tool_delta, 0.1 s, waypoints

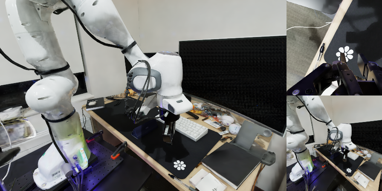R 91 376 461, 4 100 4, 38 -6 92, 28. Camera 502, -2 35 94, 100 5 0

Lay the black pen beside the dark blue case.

R443436520507502535501
